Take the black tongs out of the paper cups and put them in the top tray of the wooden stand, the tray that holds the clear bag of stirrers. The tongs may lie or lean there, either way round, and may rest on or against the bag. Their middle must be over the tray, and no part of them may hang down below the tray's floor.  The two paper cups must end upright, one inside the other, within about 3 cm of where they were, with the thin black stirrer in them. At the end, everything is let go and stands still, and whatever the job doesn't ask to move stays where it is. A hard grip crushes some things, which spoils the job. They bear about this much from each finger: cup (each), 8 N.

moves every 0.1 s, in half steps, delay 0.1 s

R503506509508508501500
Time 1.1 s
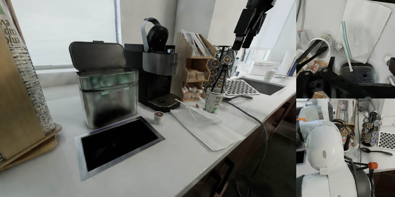C525 R576503357500599512423508437088e645435251

R505512517514518500500
R509522528522528500500
R515526531531536499500
R517528533535540500500
R519526532536540500500
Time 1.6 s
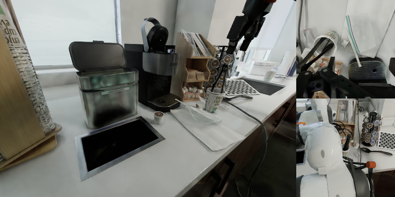C525 R576507362501598521415512449088e644435251

R523524530536540500500
R523524530536542500500
R525524533536542500500
R523524532536542500500
R523524534536542500500
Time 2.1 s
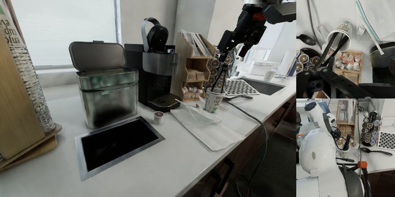C525 R578513368509591540405521475088e641435247

R521522534536542502500
R518524536536542502500
R518524540536540502500
R515526541534540502500
R513528543534540502500
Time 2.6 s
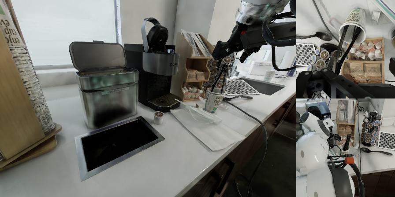C525 R581517374522581555403522505088e635435246

R513528543534540502500
R511528544534540502500
R509528544534540502500
R508524546534540502500
R508520548534542502500
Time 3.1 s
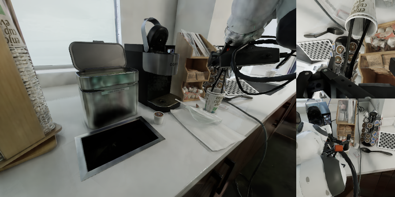C525 R584524380536568563408518534088e627435251

R506518550534540502500
R501510541524530502500
R498510538522526504500
R500506536520524503500
R500504535520524501500
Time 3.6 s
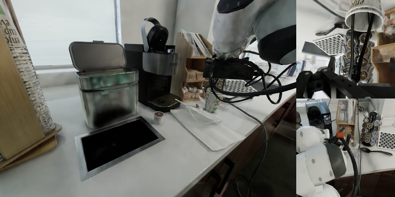C525 R586528385549558565417510554088e623434262

R499506530516520501500
R497506528514518500500
R499506528514518500500
R499506528516518501500
R498504526514516500500
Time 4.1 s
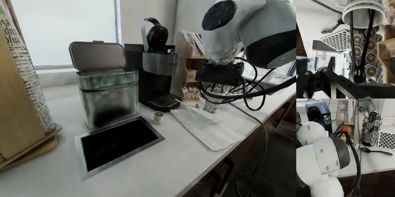C525 R587530388557552564424504564088e622435272

R496502522510512502500
R495500517506508501500
R496494513
R496492511
R496490510
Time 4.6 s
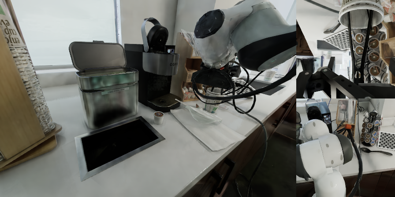C525 R587531390560550563427501569088e622436278

R499490508
R499494508
R499496506
R499500504
hold
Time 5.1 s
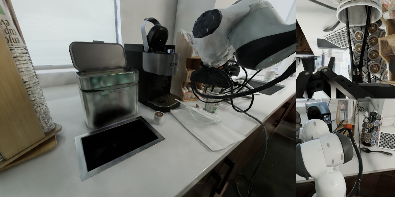C525 R587530391560549563428500569088e622436279

hold
hold
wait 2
R512518510500502500500
R523538520500504500500
R535554532
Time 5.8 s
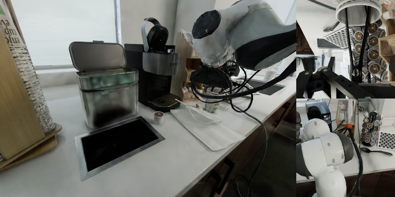C525 R587531392561548563428500569088e622437280

R542564540498506500500
R542558540
R536548539
R524530528498502502491
R513518518498500502491
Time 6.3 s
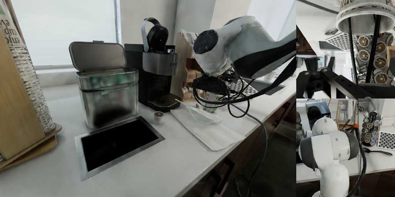C525 R595540398563548561430501572087e624439289

R504508511500500502477
R499504506500498502485
R499504504500498502460
R500504502500498502461
R500504502500498502464
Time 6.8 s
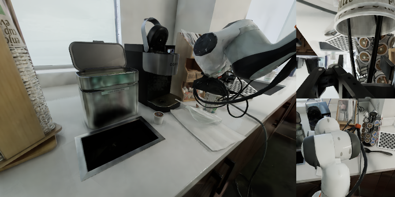C525 R596541400563548561431500572057e624440291

R500504502500498502471
R500504502500498502480
R498504502500498502490
hold
hold
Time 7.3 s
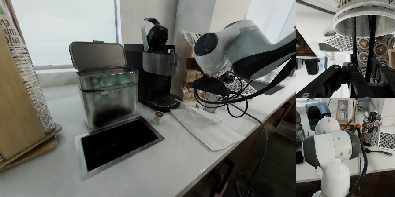C525 R596541401563549561430500572027e624440291

hold
hold
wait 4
R502482498
R502464498
R502430498
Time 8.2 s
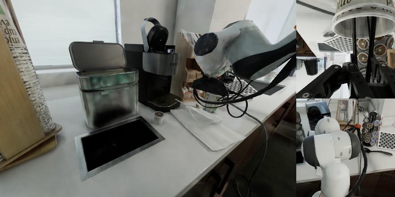C525 R596541401562549561430500571027e624439290

R503402496
R503376492
R503362492
R503362492
R503368492494500499500
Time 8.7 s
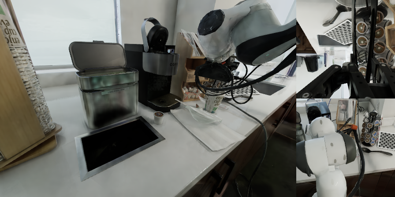C525 R596524401562547562430498572027e624436280

R501412492492500499500
R499452492492500499500
R499486494492500499500
R499502496490500500500
R501504496490500500500
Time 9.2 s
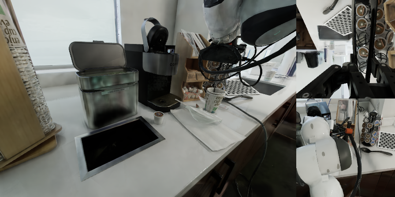C525 R596510401562546563430497571027e624435271

R501504496490500500500
R498502498494500501500
hold
hold
hold
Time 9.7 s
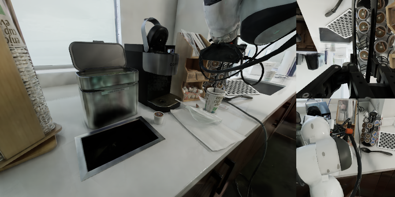C525 R596510400562549561430500572027e624435271

hold
hold
hold
hold
R490482512498486500473
R480464523496474501473
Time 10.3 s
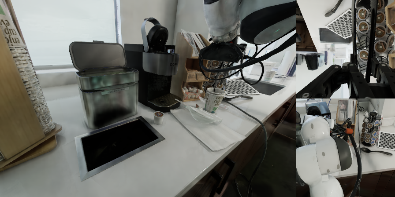C525 R596510401562549561430500571026e624435271

R472442534494460501475
R472426536492454501485
R470418533492450501489
R470418531492450501489
R466422531492450499489
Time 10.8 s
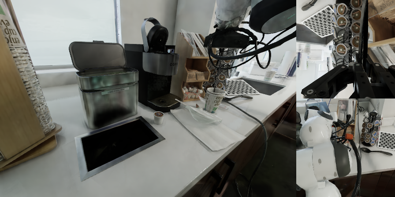C525 R589500408542554572413501550012e625434266

R464426532492448499490
R462432534490448500490
R462434534490448500490
R459434536490448500490
R457436537490448500490
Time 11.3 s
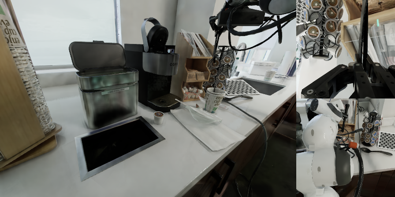C525 R582485416515559579402501518012e629434263

R452438541490448500490
R450442544490446500490
R443448559486446498490
R439452573482448497490
R436474588481460495490
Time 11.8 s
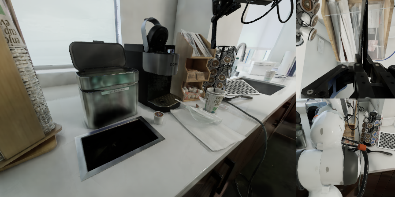C525 R576470422487564576401499484012e632434268

R436496599477474494490
R437512605475482492490
R447518584479490492490
R453522587479494492490
R455526588477496492490
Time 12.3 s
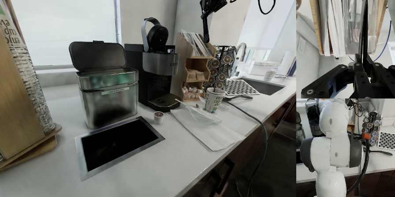C525 R568467436479572566405500470012e628438286

R456528592475498492490
R459550582473500493490
R466566569475500494490
R475568552479500494490
R482566535483500495516
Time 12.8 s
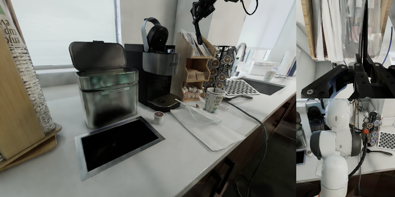C525 R563473448481581556405499468012e622446304

R488556520487500496516
R492548509487502496516
R494542501489502496507
R496530497490502496500
R497530495490502496500
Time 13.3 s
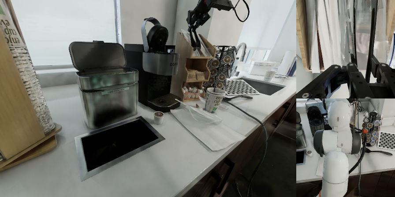C525 R561481452482584551405499468028e619452311

R499530494490502496500
R499532494490502496500
R501534494490502496500
R501536492490502496500
R501534492490502496500
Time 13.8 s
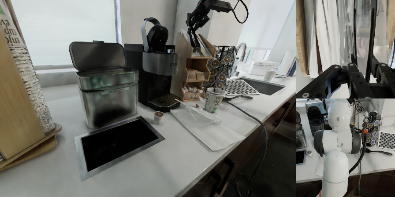C525 R561483452482585550405499468027e619453312

R501528492492502497524
R501524492492502497524
R499520492494502497522
R501520492494502497513
R501520492494502497500
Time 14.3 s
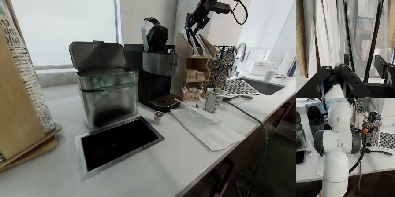C525 R561485452483586549405499468050e619453312

R501518492494502497500
R501514494
R500508498
hold
hold
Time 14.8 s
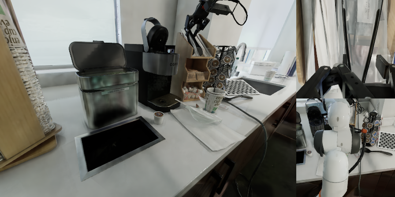C525 R561487451484587547405500468051e618453313

hold
hold
hold
hold
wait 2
R507478481
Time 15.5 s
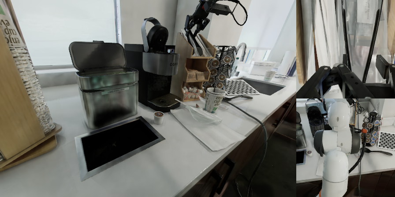C525 R561487451484587547405499469051e618453312

R512460464
R521434439500500500518
R529418416500500500518
R533414402498500500534
R534420396498500500525
R526452417496500499516
